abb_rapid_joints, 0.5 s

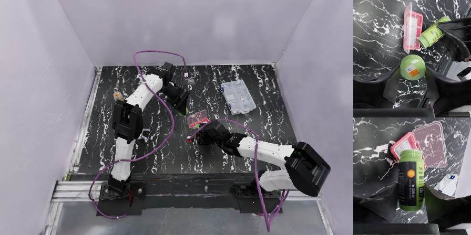R joints 48 77 35 -3 12 -48, 269 -98 70, 62 37 -69, 77 -11 63, 49. L joints -25 127 116 -69 42 21, 355 29 126, -16 -66 -73, -71 -43 55, 48. Camera -162 48 952, 50 1 -87, -1 -100 -2
T_ROB_R: MoveAbsJ [47.7,76.7,35.0,-3.3,12.1,-48.4], vmax, fine, tool0;
T_ROB_R: g_MoveTo 49.1;
T_ROB_L: MoveAbsJ [-24.7,127.0,116.1,-68.6,41.9,21.1], vmax, fine, tool0;
T_ROB_L: g_MoveTo 48.2;

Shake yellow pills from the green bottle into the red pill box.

T_ROB_R: MoveAbsJ [48.1,75.8,34.0,-1.7,12.1,-21.6], vmax, fine, tool0;
T_ROB_R: g_MoveTo 7.1;
T_ROB_L: MoveAbsJ [-24.7,127.0,116.1,-68.6,41.7,21.1], vmax, fine, tool0;
T_ROB_L: g_MoveTo 3.8;
